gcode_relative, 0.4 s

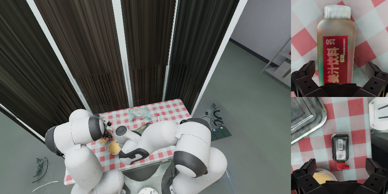R 249 138 121, 1 1 -100, -100 -2 -1, 85. L 419 350 31, 1 0 -100, -43 -90 -1, 85. Camera -117 9 1115, 68 -4 -73, -7 -100 -1

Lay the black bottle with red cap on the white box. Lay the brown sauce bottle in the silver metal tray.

T1 G91 G1 X-0.3 Y0.4 Z-0.4 A0.0 B0.0 C0.0 S85.0
T2 G91 G1 X0.1 Y0.0 Z-0.6
